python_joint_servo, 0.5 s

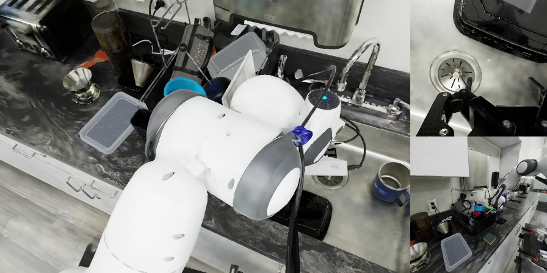R joints -25 47 0 -107 -1 154 -36, 559 -259 73, -1 0 -100, -18 98 1, 83. Camera 50 -221 1046, 48 26 -83, 27 -95 -14
arm.servo_j([-0.439, 0.826, -0.002, -1.863, -0.015, 2.684, -0.624])
arm.gripper.move(0.083)

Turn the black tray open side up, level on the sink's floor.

arm.servo_j([-0.548, 0.938, 0.065, -1.881, -0.001, 2.796, -0.683])
